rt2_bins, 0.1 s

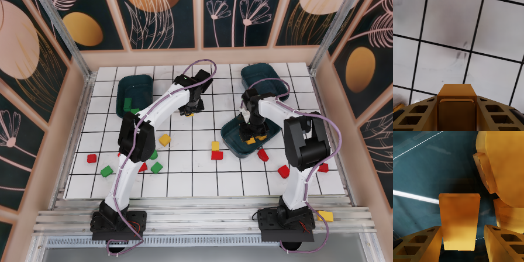R 328 -215 35, -2 -1 -100, 27 -96 0, 41. L 430 44 98, 31 10 -94, 21 -98 -3, 30. Camera -162 -2 956, 50 2 -87, -1 -100 -2

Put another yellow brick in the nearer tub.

0 125 119 142 124 127 138 144 121 111 130 125 127 101 255
